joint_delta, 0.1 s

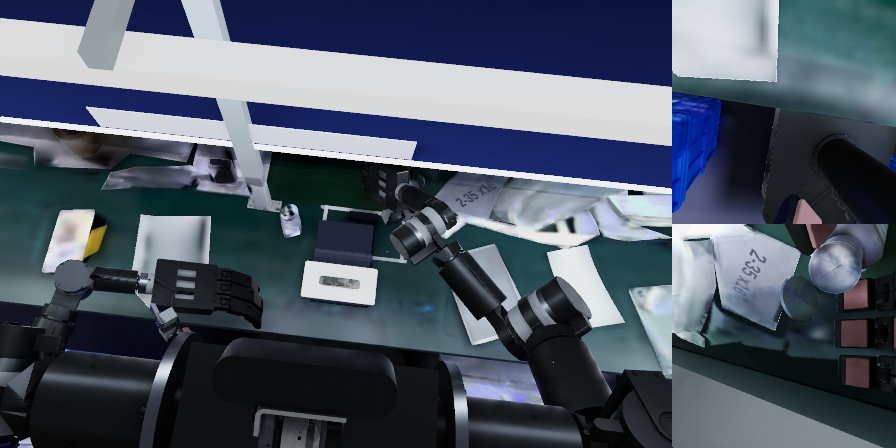R joints 144 -95 -145 -50 -142 -41 114, 629 -184 109, -5 -11 -99, 99 14 -7, 53, tips -26 91 162, -27 144 171, -32 167 148, -29 186 121. L joints 84 58 101 88 -102 -77 -103, 187 295 162, -79 -47 -39, -60 48 64, 117, tips -33 -93 162, 55 -217 211, 50 -243 185, 42 -260 153. Camera 22 -24 1405, 34 2 -94, 11 -99 2

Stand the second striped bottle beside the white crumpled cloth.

R502500500501501499500490t501500500i498495496m495489491r496489491 L500500500500500500500499t500500500i500500500m500500500
